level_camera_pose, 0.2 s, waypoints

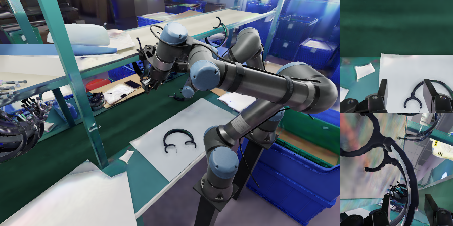R -67 440 983, -93 -17 -34, -26 93 26, 42. L -81 421 689, -32 88 36, 72 -3 70, 42. Camera 842, 0 63 78, 100 0 0
R483610496407483466474593526042 L480605422468588536572497570042

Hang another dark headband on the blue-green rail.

hold
